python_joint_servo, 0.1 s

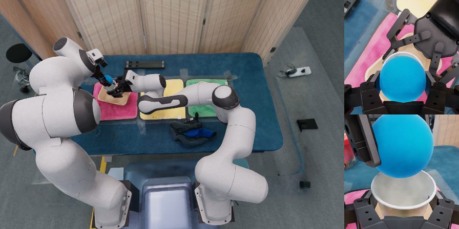R joints -22 91 68 -101 -57 180 -83, 566 284 117, 17 92 -36, 98 -18 0, 67. L joints -24 7 33 -128 -30 137 44, 562 291 190, 16 -26 -95, -85 -52 0, 54. Camera -119 -32 1081, 46 -3 -89, -4 -100 1
right.servo_j([-0.384, 1.595, 1.188, -1.758, -0.996, 3.148, -1.456])
right.gripper.move(0.067)
left.servo_j([-0.416, 0.120, 0.573, -2.229, -0.530, 2.386, 0.767])
left.gripper.move(0.054)

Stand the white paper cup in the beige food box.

left.servo_j([-0.413, 0.139, 0.566, -2.230, -0.553, 2.399, 0.784])
